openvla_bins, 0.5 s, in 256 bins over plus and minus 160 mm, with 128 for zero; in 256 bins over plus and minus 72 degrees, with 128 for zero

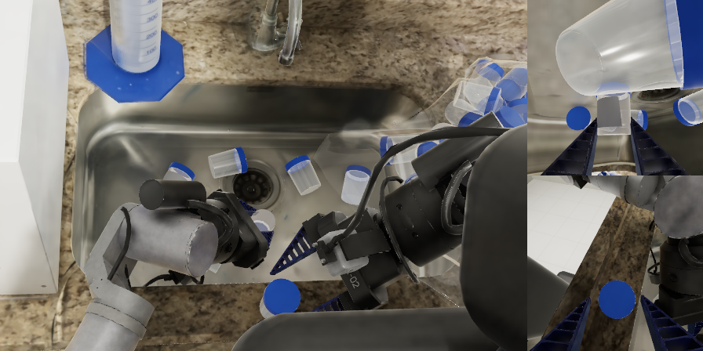R 30 146 764, -79 52 32, -41 -84 34, 65. L -4 77 990, 39 4 92, -57 -78 27, 39. Camera 954, 17 -44 -88

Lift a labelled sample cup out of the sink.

151 100 131 106 142 137 162 129 128 128 128 128 128 70
